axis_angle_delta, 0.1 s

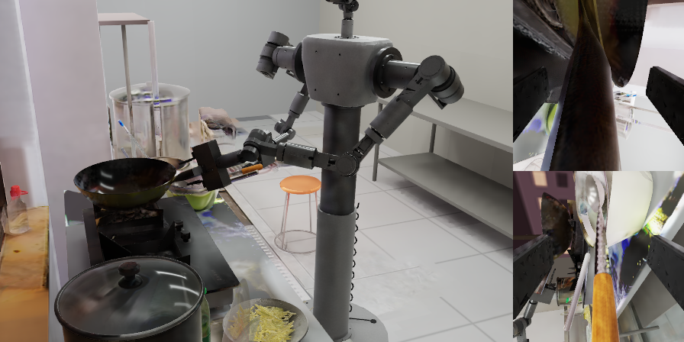R 31 -550 160, 98 -1 -22, -22 -4 -97, 72. L 548 -257 304, 19 -89 -41, 10 -40 91, 73. Base. Head -15 48. Camera 1553 1259 969, -62 -70 -34, -75 66 0

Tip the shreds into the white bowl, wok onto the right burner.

right position: 0.0 0.0 0.0; gripper: 7.2
left position: 0.0 0.0 0.0; gripper: 7.2
base: 0.0 0.0 0.0
head: 0.1 -0.1
